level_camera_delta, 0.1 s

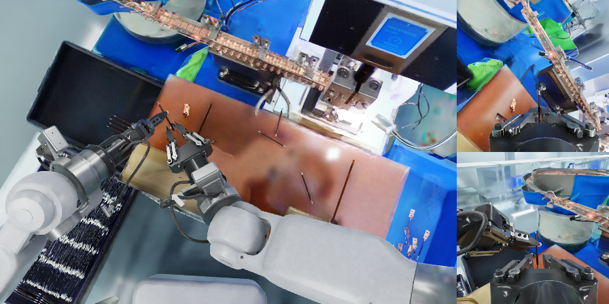R -121 667 249, -47 41 78, 86 0 51, 15. L -136 664 273, 52 48 71, 64 -77 6, 4. Camera 771, 0 96 27, 100 0 0

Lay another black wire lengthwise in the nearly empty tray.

R509495487500500500503 L477498508500500500496
